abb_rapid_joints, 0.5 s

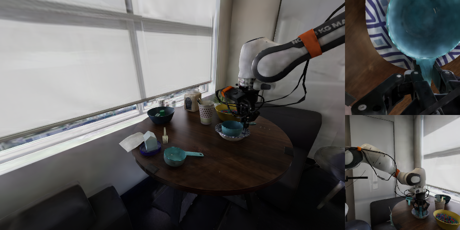R joints -14 3 9 -119 -4 121 126, 549 -56 54, -2 -5 -100, 79 -61 1, 21. Camera 372 559 354, 68 -62 -38, -69 -72 -7
MoveAbsJ [-13.7,2.7,9.2,-118.9,-4.4,121.0,125.7], vmax, fine, tool0;
g_MoveTo 20.7;

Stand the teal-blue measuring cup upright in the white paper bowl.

MoveAbsJ [-13.6,2.7,9.2,-118.9,-4.7,121.0,125.9], vmax, fine, tool0;
g_MoveTo 52.0;
